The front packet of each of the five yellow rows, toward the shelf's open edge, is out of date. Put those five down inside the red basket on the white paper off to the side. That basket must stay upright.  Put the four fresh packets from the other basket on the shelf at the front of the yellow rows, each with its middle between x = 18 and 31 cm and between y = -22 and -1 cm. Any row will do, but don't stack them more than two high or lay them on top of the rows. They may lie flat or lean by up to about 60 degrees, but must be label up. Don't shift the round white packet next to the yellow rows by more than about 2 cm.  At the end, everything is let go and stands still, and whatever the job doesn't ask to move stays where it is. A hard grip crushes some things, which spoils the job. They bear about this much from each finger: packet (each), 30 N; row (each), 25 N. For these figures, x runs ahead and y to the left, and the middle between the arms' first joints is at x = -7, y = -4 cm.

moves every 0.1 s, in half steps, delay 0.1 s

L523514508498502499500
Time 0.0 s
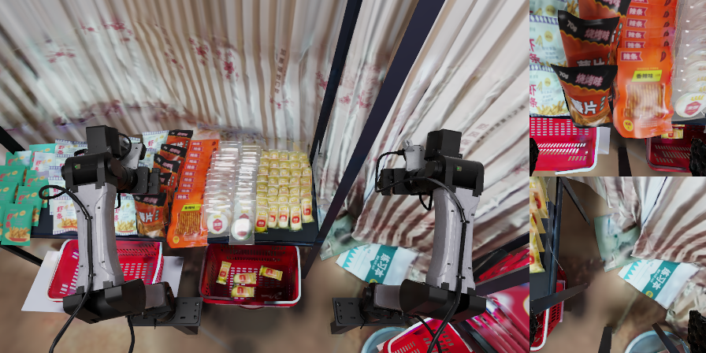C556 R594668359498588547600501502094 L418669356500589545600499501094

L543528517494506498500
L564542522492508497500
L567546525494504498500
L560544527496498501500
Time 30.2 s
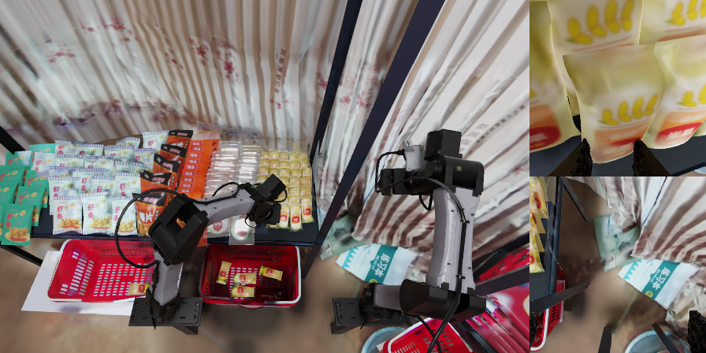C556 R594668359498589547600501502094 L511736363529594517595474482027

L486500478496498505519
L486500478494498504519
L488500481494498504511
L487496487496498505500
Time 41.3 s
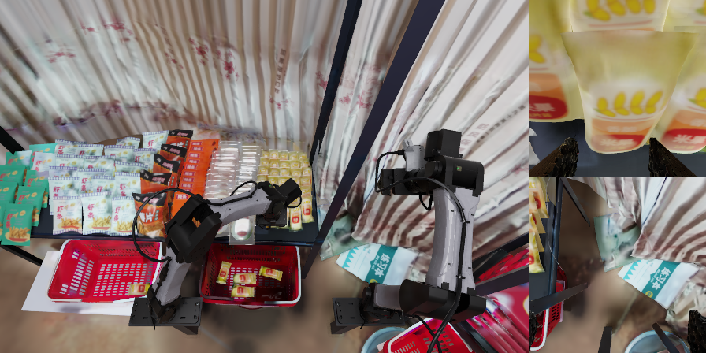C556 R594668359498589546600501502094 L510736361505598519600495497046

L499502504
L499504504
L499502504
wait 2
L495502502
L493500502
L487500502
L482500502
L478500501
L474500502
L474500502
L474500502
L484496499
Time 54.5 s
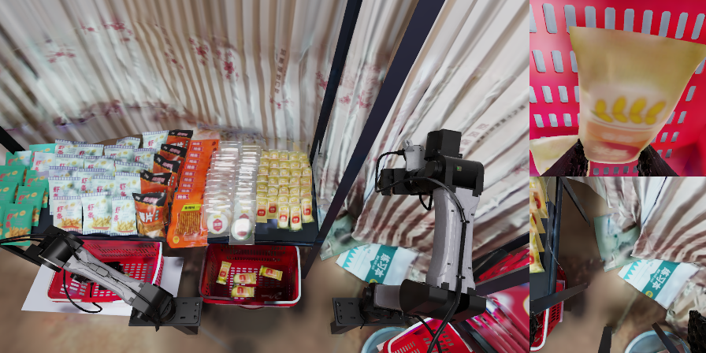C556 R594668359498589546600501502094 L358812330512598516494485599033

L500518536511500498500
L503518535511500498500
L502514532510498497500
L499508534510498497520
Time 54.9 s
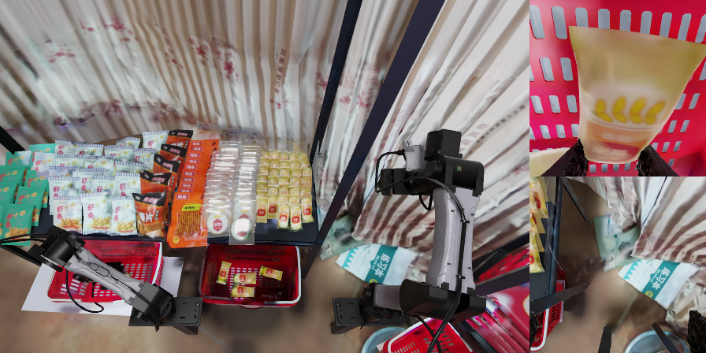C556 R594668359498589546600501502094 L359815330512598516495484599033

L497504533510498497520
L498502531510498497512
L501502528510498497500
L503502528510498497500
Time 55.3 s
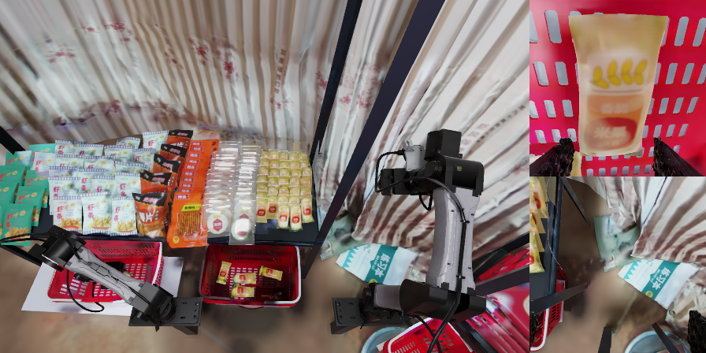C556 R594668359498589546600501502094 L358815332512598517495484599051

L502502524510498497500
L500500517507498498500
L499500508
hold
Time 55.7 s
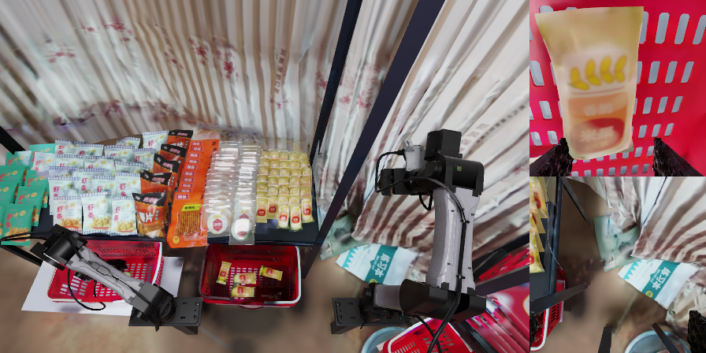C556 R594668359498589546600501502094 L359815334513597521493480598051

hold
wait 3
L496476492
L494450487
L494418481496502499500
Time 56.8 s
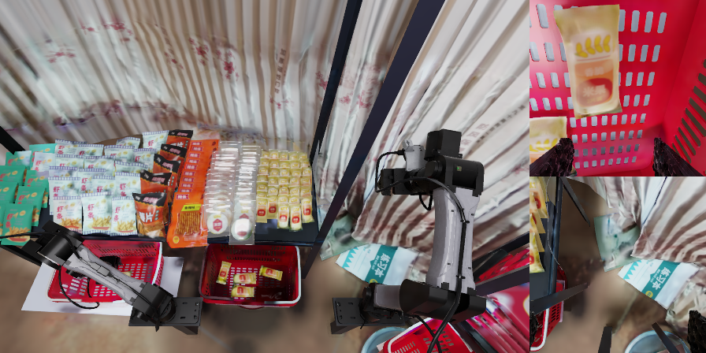C556 R594668359498589546600501502094 L357798334512597522493479598051

L563364448469512485500
L575368443465514484500
L581368443463516485500
L584368442463518485500
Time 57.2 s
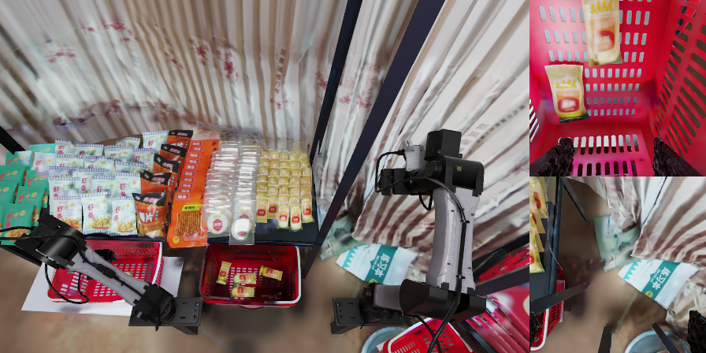C556 R594668359498589546600501502094 L362779331516598513497488599051

L586368441462518487500
L591368438462518489500
L594370437462518489500
L597370440463520491500
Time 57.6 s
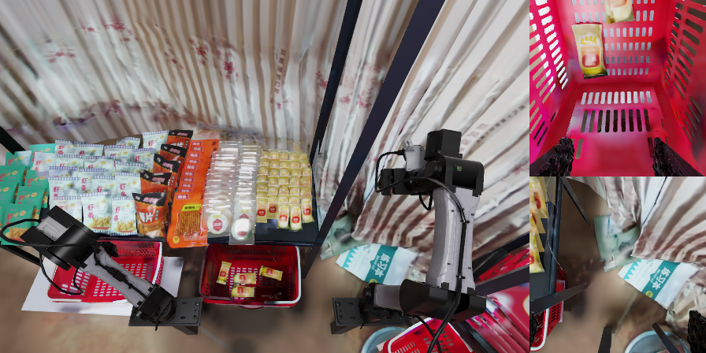C556 R594668359498589546600501502094 L371760329518598501506498600051

L598372443464520494500
L604376451468524495500
L606378456471528498500
L609388468475532500500
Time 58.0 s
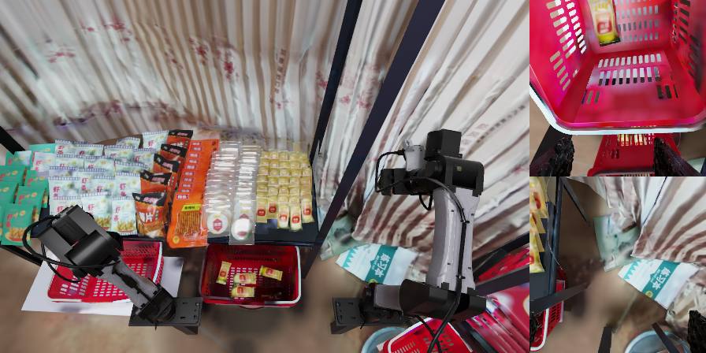C556 R594668359498589546600501502094 L383742330516598492519505598051

L610394475478536501500
L609406485484538503500
L602412493489538507500
L587424500495536509500
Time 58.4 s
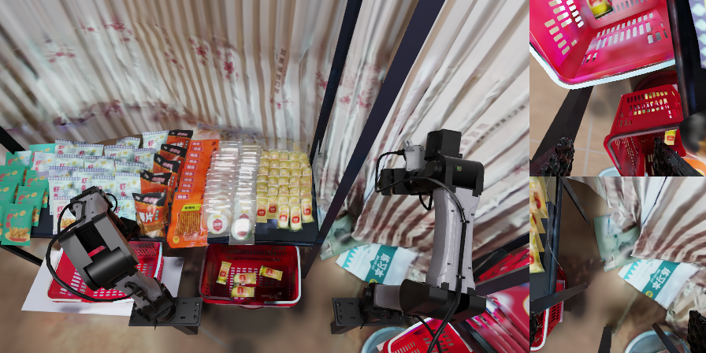C556 R594668359498589546600501502094 L400729334512599487541507591051

L575434505501532509500
L555448500499524508500
L554456502502524507500
L560458510506526506500
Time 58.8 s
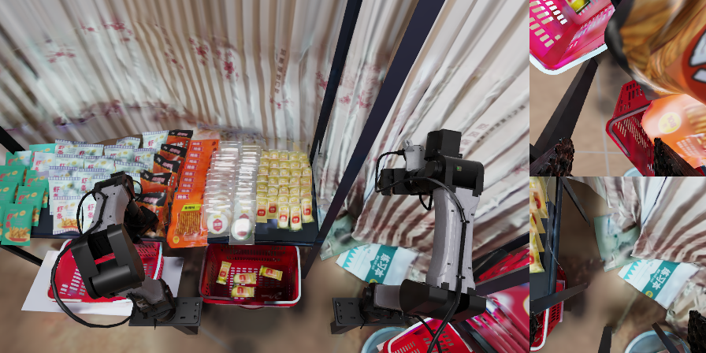C556 R594668359498589546600501502094 L411723340507599489557505582051

L554460508508524507500
L557462513511524506500
L560464516511526504500
L555468517511524504500
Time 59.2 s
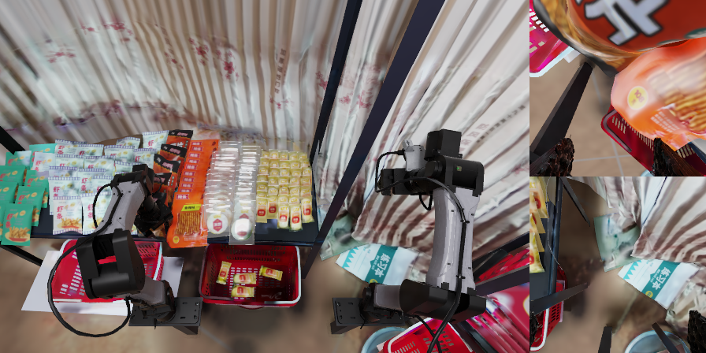C556 R594668359498589546600501502094 L422720345504600493570502572051

L563472520514526503496
L566476525515526501500
L564478529516526501500
L569480534519526500500
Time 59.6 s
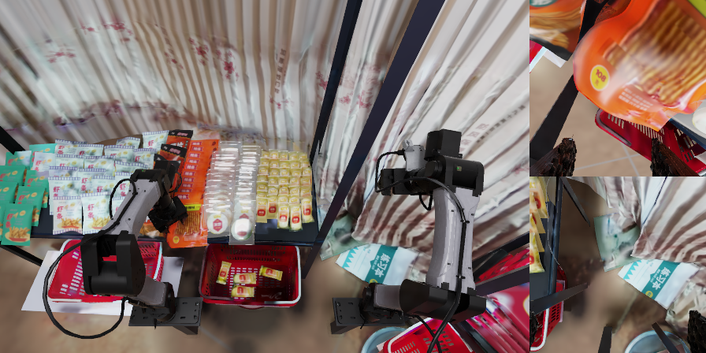C556 R594668359498589546600501502094 L434718348503600497581499558048

L570486535519526500500
L570490535517524500500
L574490536520524498500
L576490537520524496500
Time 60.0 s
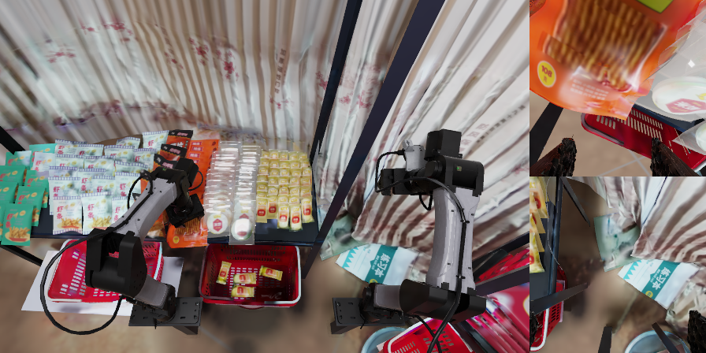C556 R594668359498589546600501502094 L447718352504600502590496544048

L577488535522522497500
L579488536522522497500
L581488534522522497500
L577488535522520497500
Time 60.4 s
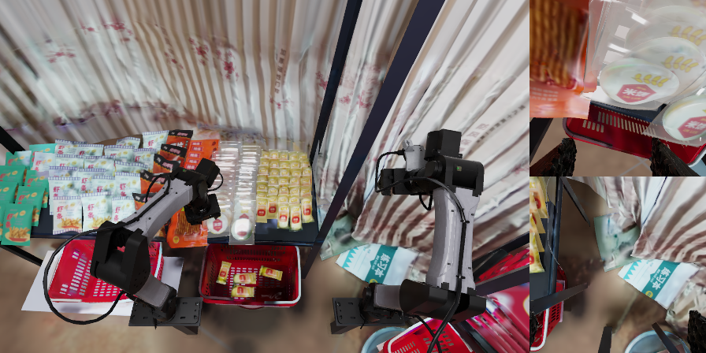C556 R594668359498589546600501502094 L460718354507600507595491530048

L577488533524520498500
L580488532527518497500
L580486532527518497500
L579486534528516497500
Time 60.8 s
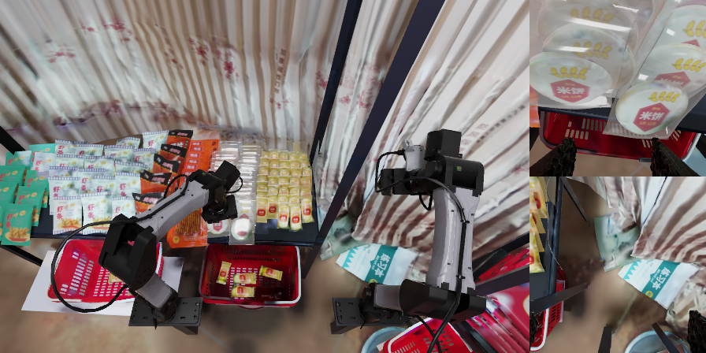C556 R594668359498589546600501502094 L475719355512599512598486516048

L581486536530516498500
L576486537531514496500
L579484536531512496500
L581484536532512494500
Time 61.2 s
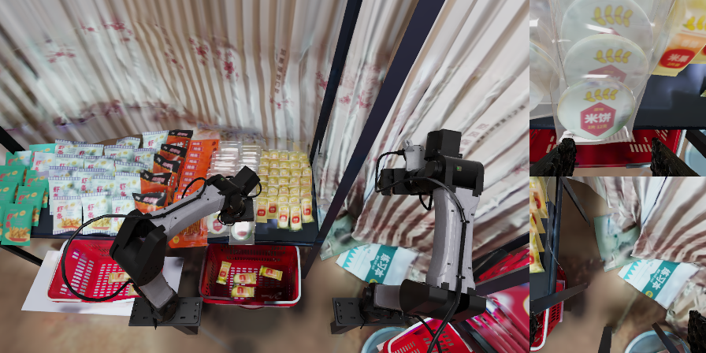C556 R594668359498589546600501502094 L488721356516597517598483504048

L581482534532510494500
L584486533532510492500
L586488534532508492500
L583488535532506492500
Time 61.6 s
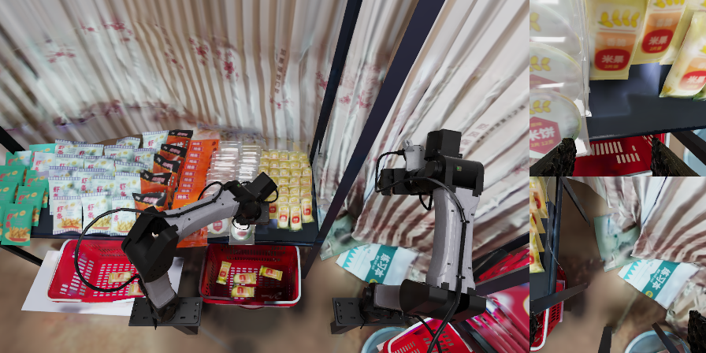C556 R594668359498589546600501502094 L502722356521595523598480493048

L557482537528502493500
L546482537528500493500
L540484537525498494500
L542490538523498493500
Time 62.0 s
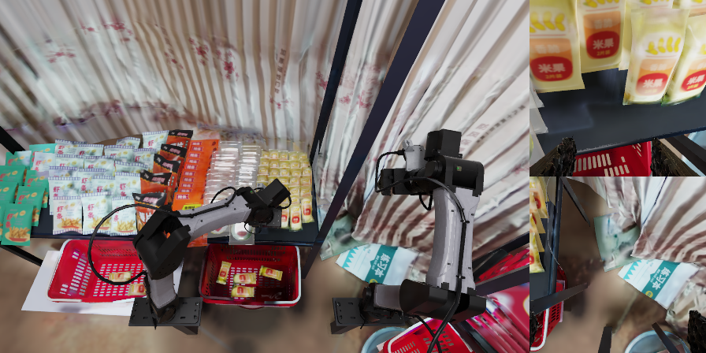C556 R594668359498589546600501502094 L510724357524593528597478488048

L539490533523498495500
L531490534521498495500
L521486537519496494500
L517488538518494496500
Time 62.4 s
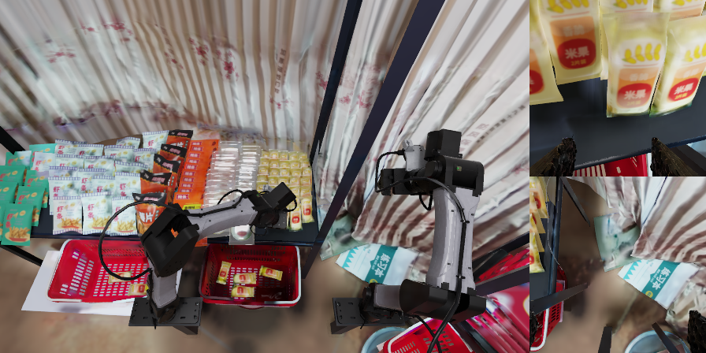C556 R594668359498589546600501502094 L514727358526592530596478485048

L515490537516494497500
L513492536516494497500
L513490536516496497500
L510484533516496497500
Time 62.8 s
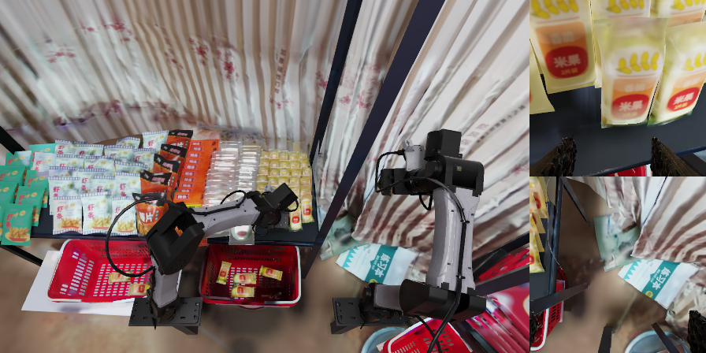C556 R594668359498589546600501502094 L516730359526592530596478485048

L507480530516496497500
L507478530516496497500
L505476529516496497500
L503478528516496497500
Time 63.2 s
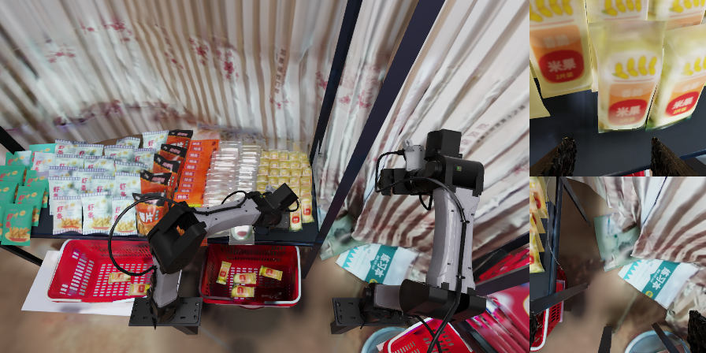C556 R594668359498589546600501502094 L516730359526591531596477485048

L503478527515496499500
L503480522513496498500
L503482516509498499500
L501486511507498498500
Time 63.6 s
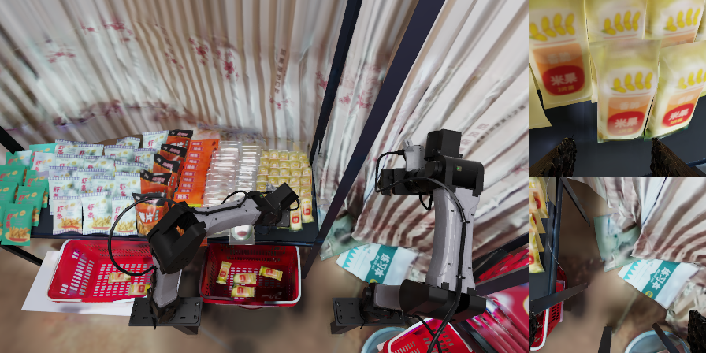C556 R594668359498589546600501502094 L517729362526590536596478486048

L501490504
L500492500
L500494500
L499494497
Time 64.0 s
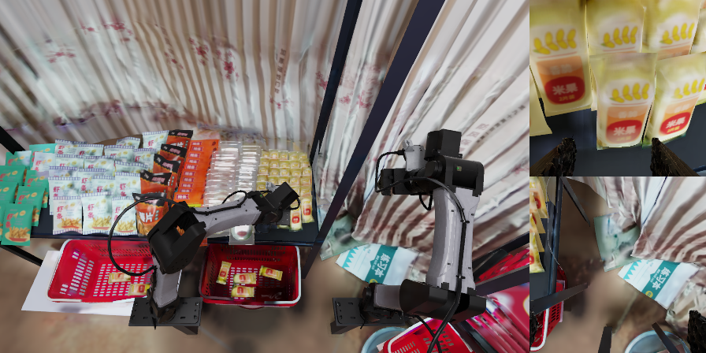C556 R594668359498589546600501502094 L517728363526589537596478486048

L499494497
L499496497
L499496497
L499496497
L499496497
L499496497
hold
L499502497
L499504497
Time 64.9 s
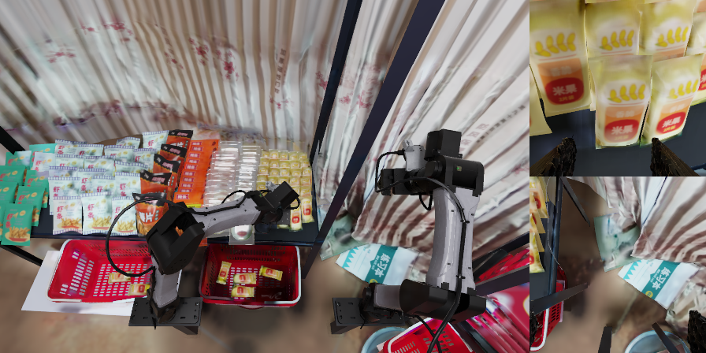C556 R594668359498589546600501502094 L517727363527589538596477486048

L499504497
L499504497
L499504497
L499504497
L506520502497502501500
L509534505497504501500
L511538506
L514548507
L513556506497504503500
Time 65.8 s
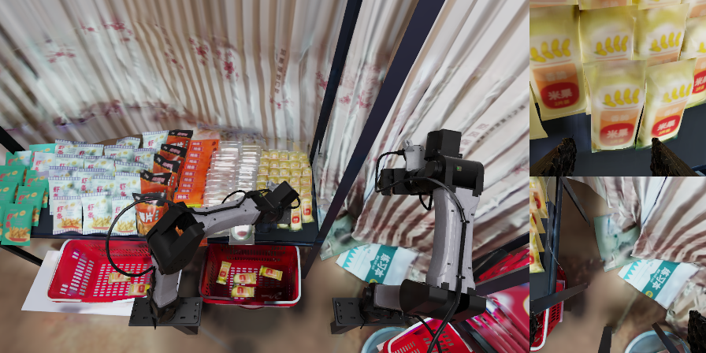C556 R594668359498589546600501502094 L518727364528588539596476485048

L511560506494504504500
L508550503494504504500
L506548502494504504500
L505548504496504505500
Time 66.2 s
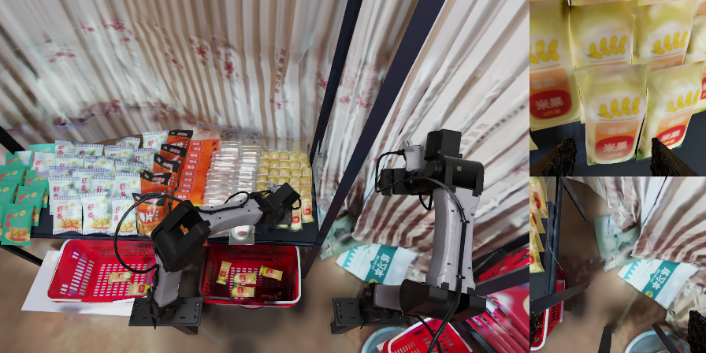C556 R594668359498589546600501502094 L519730365528588539596476485048

L506550506497504503500
L506552506494504504500
L505548504494502504500
L501544503494502504495
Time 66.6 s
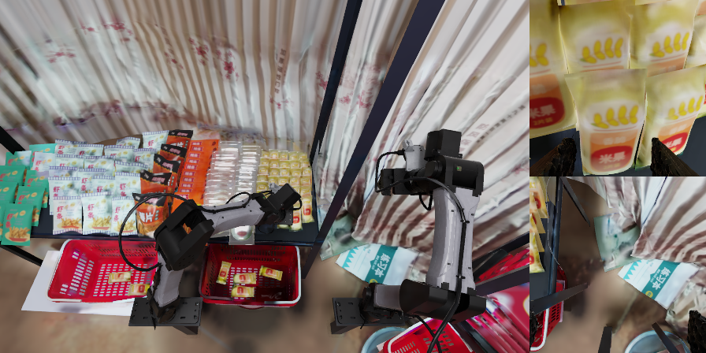C556 R594668359498589546600501502094 L520733365528588539596476484048

L501536503495502502495
L501532503495502502494
L499534502495502502494
L497534501494502504494
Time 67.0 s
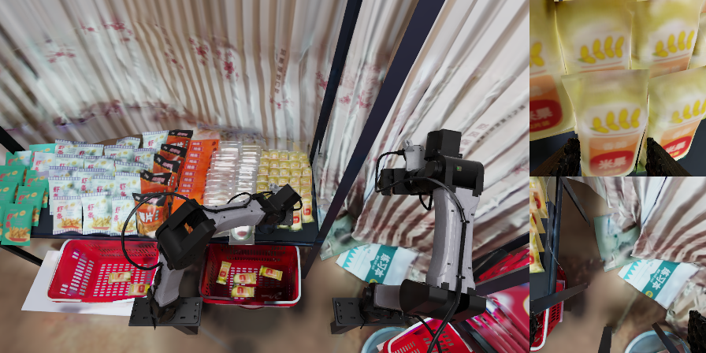C556 R594668359498589546600501502094 L521733366528588539596476484040

L497530501494502504494
L497518501497502503494
L497508501497500501494
L498506499499500502494
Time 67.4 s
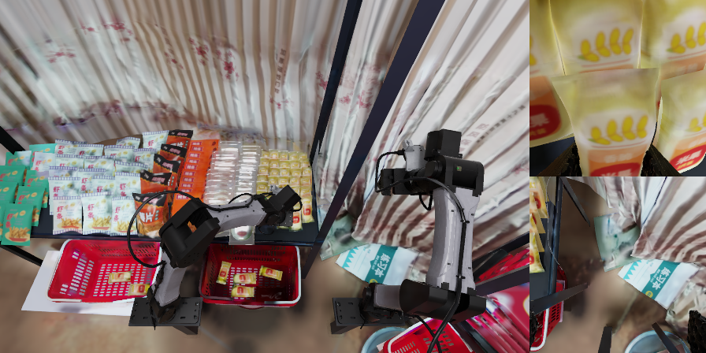C556 R594668359498589546600501502094 L521736366528589537596477484035

L498506499499500502495
L498506499499500502495
L498504499499500502507
L498504499
L498504499
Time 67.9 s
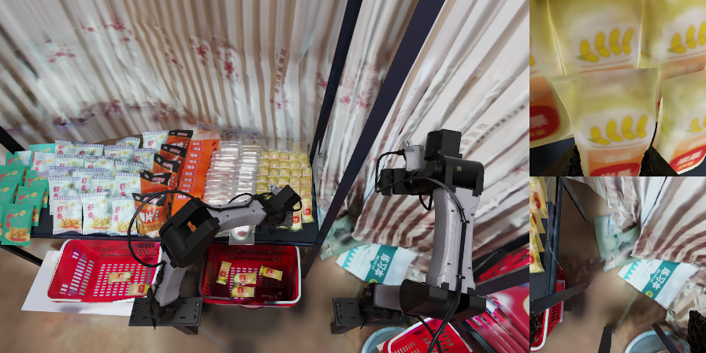C556 R594668359498589546600501502094 L521737366528589537596477484033

L498504499
L498504499
L498504499
L498504499
L498504499
L499488491
L498472482
L498448470
L498422457
L497404453
L498388451
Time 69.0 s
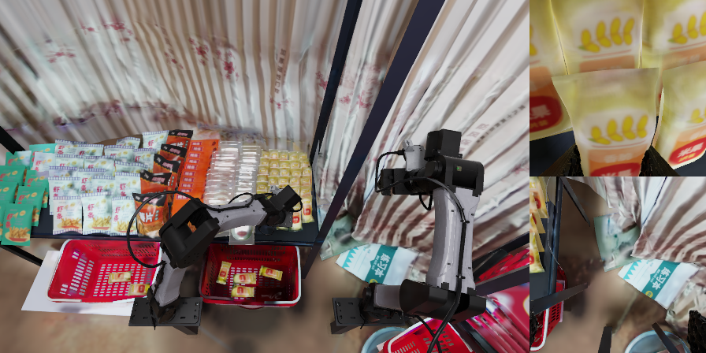C556 R594668359498589546600501502094 L520735362525591534596480483033

L485386465502494494500
L467396474499490496500
L437414480494484500500
L419424485488480504500
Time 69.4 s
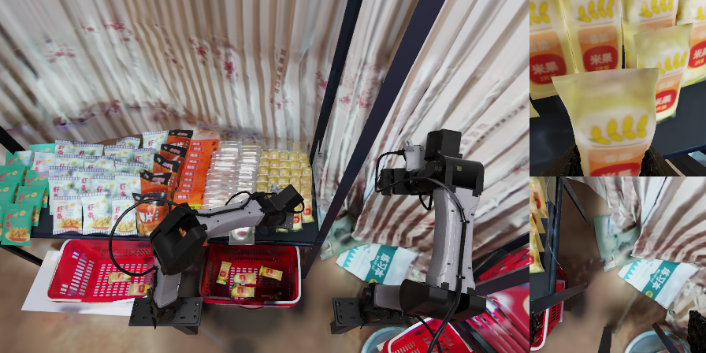C556 R594668359498589546600501502094 L518726358524591533597480483033

L429436490491482501500
L424444488489482502500
L419448483487482502500
L411452482485480501500
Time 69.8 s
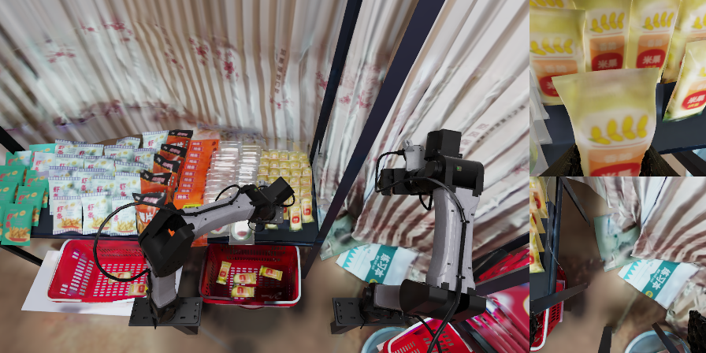C556 R594668359498589546600501502094 L507722360518594530598483493033

L400456478482476502500
L395466472480476504500
L397474467479476505500
L395476466479474505500
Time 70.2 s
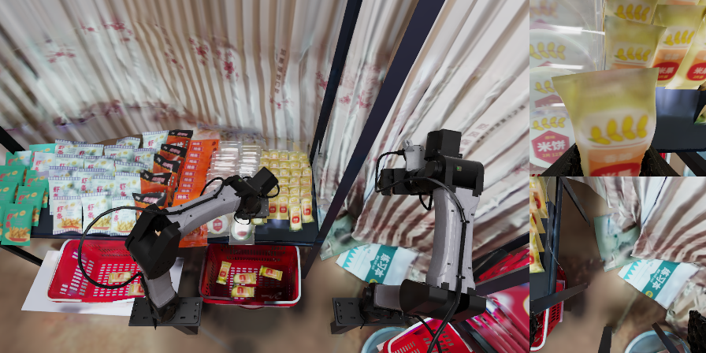C556 R594668359498589546600501502094 L493719361512596525599486506033

L397476462479474505500
L399474461480474504500
L398474458480472504500
L399474456480472504500
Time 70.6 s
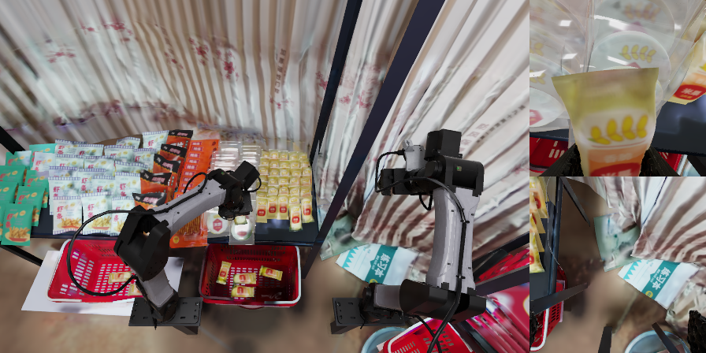C556 R594668359498589546600501502094 L478719361507598518597490520033

L402476453480472504500
L403478451480470504500
L402478447480470504500
L407478445482470504500
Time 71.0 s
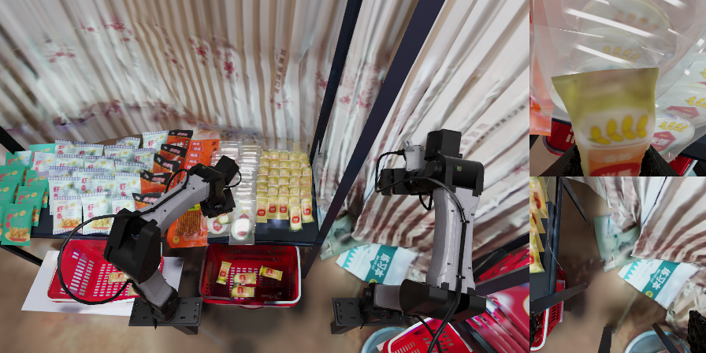C556 R594668359498589546600501502094 L463719360502599510593494535033

L408478443482468504500
L409478439482466504500
L413478438482468504500
L415480435482466504500
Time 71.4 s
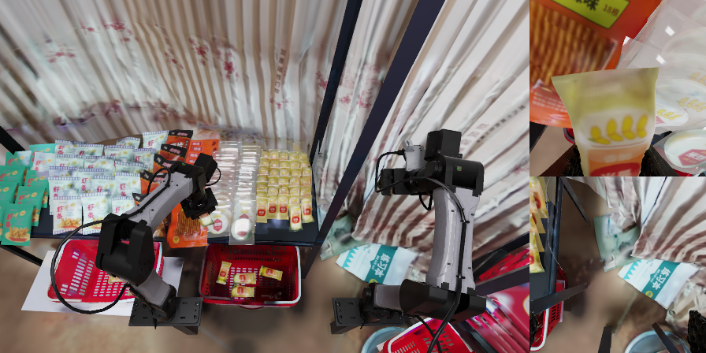C556 R594668359498589546600501502094 L448719357499600503586499551033

L415480433482464504500
L422480433482466502500
L422480431482466502500
L423482429482464502500
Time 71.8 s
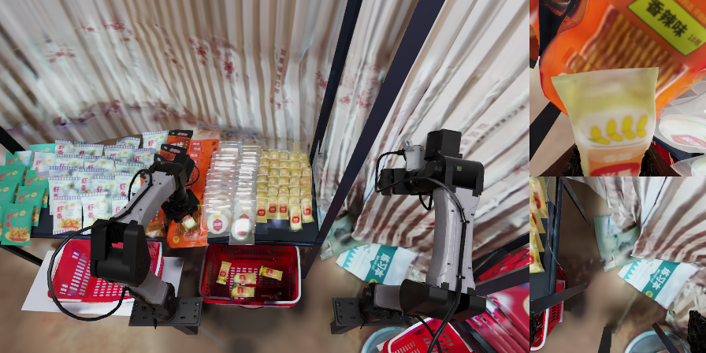C556 R594668359498589546600501502094 L435719353497600497575504566033

L433482430484468503500
L434486427482468504500
L433488424482468504500
L440488428484470505500
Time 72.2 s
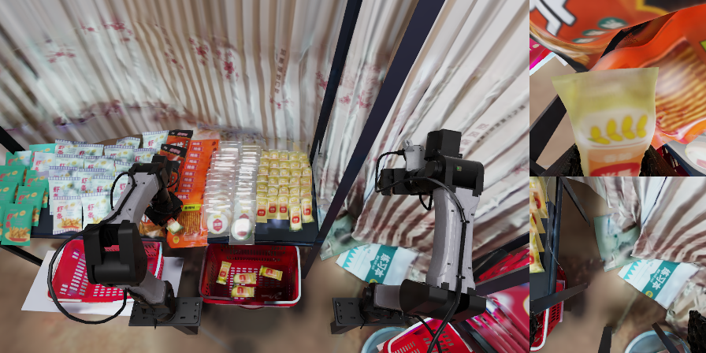C556 R594668359498589546600501502094 L423719349498600490562509578033

L437490425482468504500
L436492423482468504500
L441494425482472504500
L442500423479472505500
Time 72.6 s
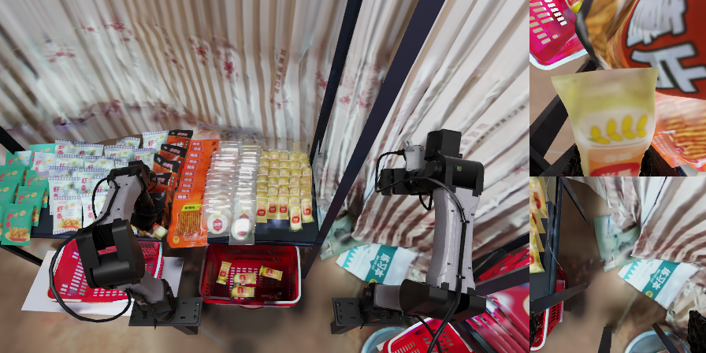C556 R594668359498589546600501502094 L411721343501599486545512589033

L442506423477472505500
L446508424478474503500
L445518426478474501500
L446524430481476500500
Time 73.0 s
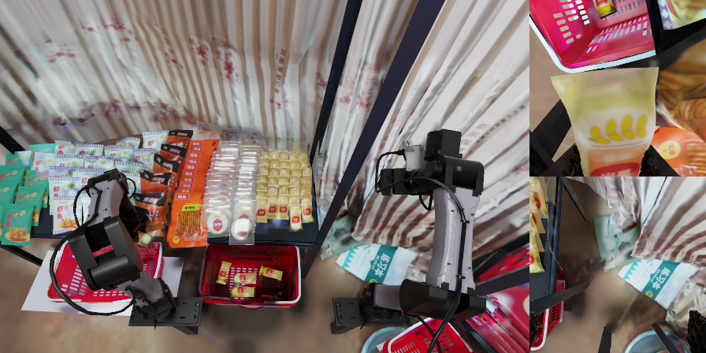C556 R594668359498589546600501502094 L401723336504598481529517594033

L447528439483478500500
L444536449487480502500
L444542455489482502500
L445544458491482501500
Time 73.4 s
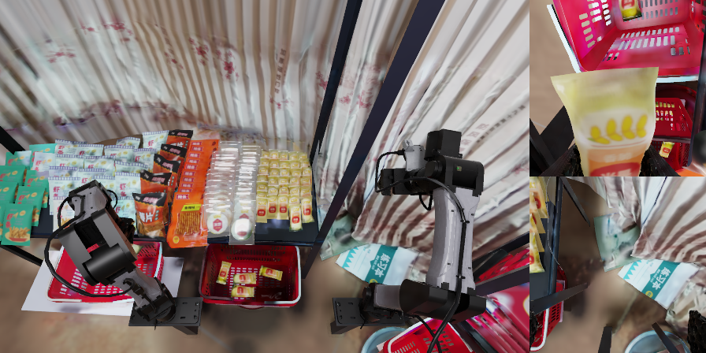C556 R594668359498589546600501502094 L391730329510597476515522596033

L445548462493484502500
L447552465497486503500
L450552468497488501500
L451556470499490502500
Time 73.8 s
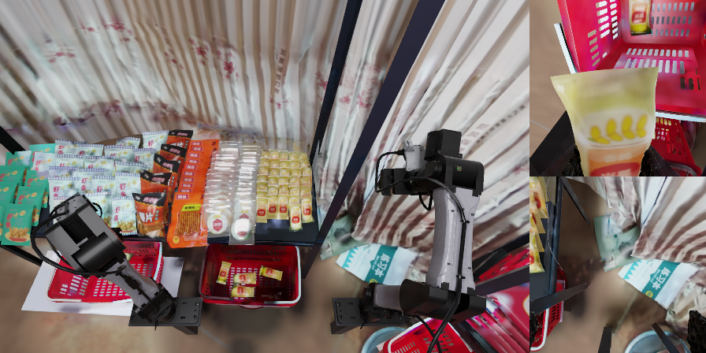C556 R594668359498589546600501502094 L382740325515596477504523597033

L449558476501492503500
L452556481503492503500
L455560484503494503500
L455562489505494504500
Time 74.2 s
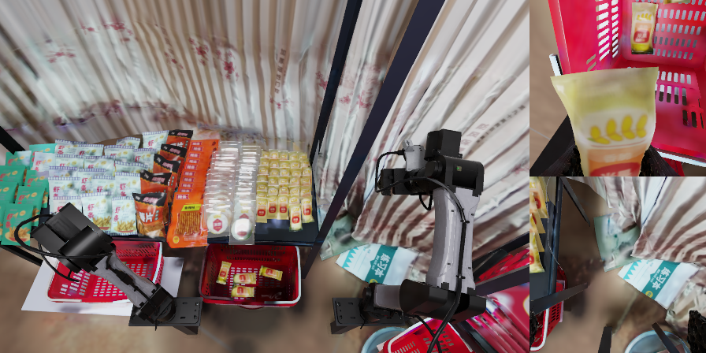C556 R594668359498589546600501502094 L374752321517596479498521598033

L456560493507496505500
L454560499509496505500
L451562502510498508500
L451560508512498508500
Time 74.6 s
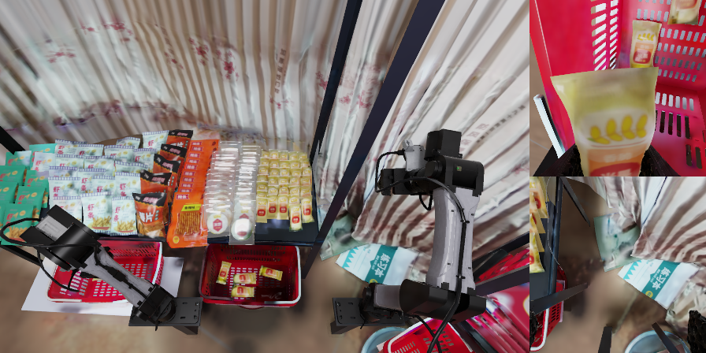C556 R594668359498589546600501502094 L368764319518597481495520598033

L452562509512500508500
L453564513514500509500
L456564517514502509500
L458566517514502509500
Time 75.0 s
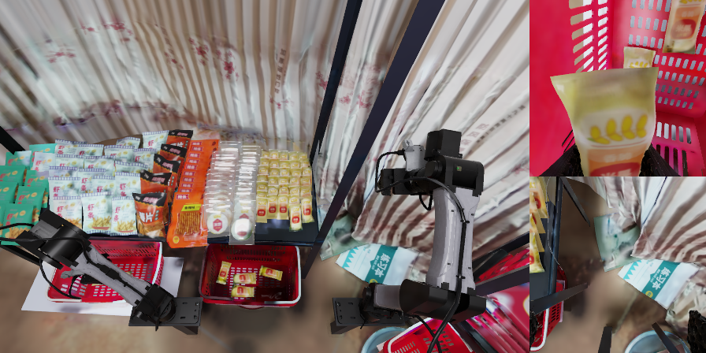C556 R594668359498589546600501502094 L362778318516598485494516599033

L459568520513504511500
L461566520511504510500
L464568519511504510500
L466568520511504510500
